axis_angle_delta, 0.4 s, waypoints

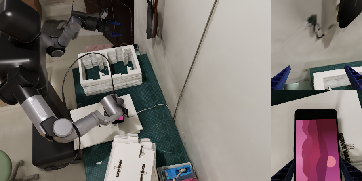R 393 -259 53, 8 41 -91, 98 -18 1, 78. L 537 212 310, 95 -16 -27, -16 -99 1, 103. Camera 366 -827 1201, 14 52 -84, 96 -26 0

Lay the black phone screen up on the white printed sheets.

right position: 0.2 0.2 -0.4; rotation: -0.06 -0.73 -0.68 0.3; gripper: 3.7
